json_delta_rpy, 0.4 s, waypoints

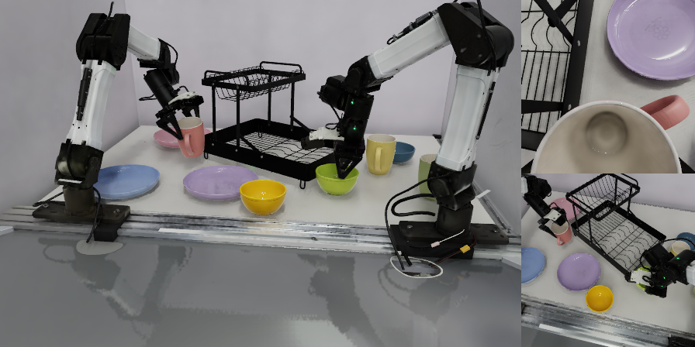R 187 -186 85, 12 15 -98, -99 1 -12, 36. L 379 249 113, -12 -55 -83, -89 44 -16, 81. Camera -853 -112 498, 92 11 -38, 12 -99 0

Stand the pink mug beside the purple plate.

{"right": {"position": {"x": 0.0, "y": 0.1, "z": 0.1}}, "left": {"position": {"x": -23.0, "y": 4.1, "z": -32.3}, "rotation": {"roll": 0.3, "pitch": 9.2, "yaw": 0.5}, "grip": 0.42}}
